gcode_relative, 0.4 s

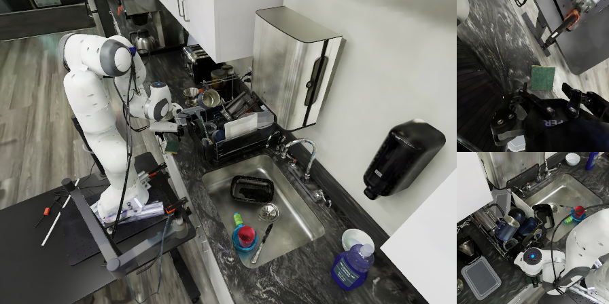R 294 229 207, 1 -1 -100, -81 58 -2, 88. Camera 8 -813 1172, 37 59 -71, 85 -53 0

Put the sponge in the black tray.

G91 G1 X-0.4 Y0.0 Z-26.5 A0.1 B0.3 C-0.5 S87.7
